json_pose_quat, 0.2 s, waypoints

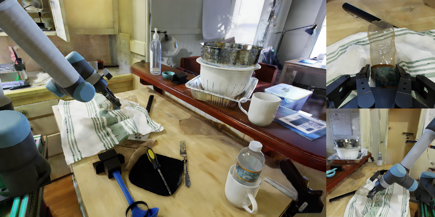R 416 201 79, 59 -10 -80, -18 -98 0, 45. Camera 117 -603 472, 53 71 -45, 81 -58 4
{"arm": {"position": [0.416, 0.201, 0.079], "rotation": [0.026, 0.945, -0.084, 0.315], "gripper": 0.045}}

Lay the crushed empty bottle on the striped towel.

{"arm": {"position": [0.416, 0.202, 0.076], "gripper": 0.005}}
